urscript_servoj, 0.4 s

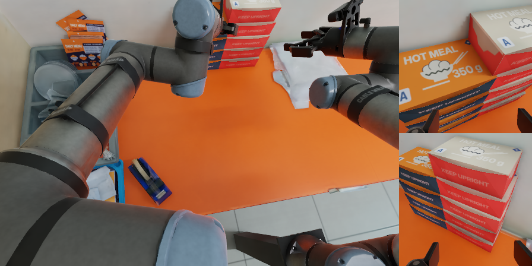R joints -92 -102 -114 -6 115 -21, 652 -348 279, 69 40 -61, 50 -87 0, 86. L joints -107 -117 -88 -18 81 0, 724 -103 282, 64 -37 -67, -41 -91 11, 87. Camera 187 83 770, 36 -15 -92, -17 -98 9
servoj([-1.6018, -1.7757, -1.9929, -0.1051, 2.0037, -0.3650]) # right
rq_move(5) # right
servoj([-1.8644, -2.0500, -1.5355, -0.3120, 1.4071, 0.0021]) # left
rq_move(0) # left

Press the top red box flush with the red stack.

rq_move(3) # right
servoj([-1.9000, -2.1273, -1.3938, -0.4108, 1.4341, -0.0583]) # left
